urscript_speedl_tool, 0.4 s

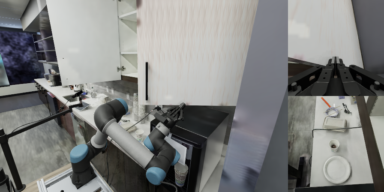R 222 286 732, 67 -63 38, 50 1 -87, 1. Camera 890, 0 29 96, 100 0 0

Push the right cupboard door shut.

speedl(in_tool([-0.013, -0.048, 0.028, 0.04, -0.28, 0.01]), a=5)
rq_move(255)
